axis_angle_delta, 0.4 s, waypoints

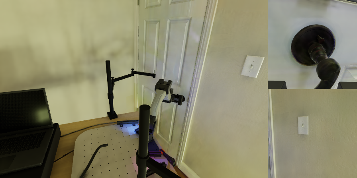R 486 466 -21, 87 40 -30, -22 -25 -94, 18. Camera -255 -542 607, 28 87 -42, 95 -30 0

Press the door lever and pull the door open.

position: 0.4 -1.2 -3.8; rotation: -0.96 -0.29 0.01 31.3; gripper: 0.0
